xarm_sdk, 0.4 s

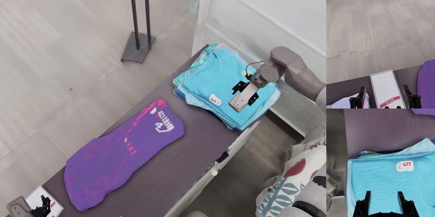R 343 -558 137, 20 6 -98, 98 1 20, 51. L 573 231 124, 81 -11 -57, -16 -99 -3, 70. Camera 142 58 1195, 32 -32 -89, -71 -71 0
right.set_servo_cartesian([342.6, -558.2, 137.4, 168.5, -3.3, 91.1])
right.set_gripper_position(622)
left.set_servo_cartesian([573.0, 230.9, 124.0, -177.3, -55.1, -11.2])
left.set_gripper_position(850)

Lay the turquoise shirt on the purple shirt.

right.set_servo_cartesian([337.7, -570.0, 133.1, 169.2, -0.8, 93.7])
right.set_gripper_position(618)
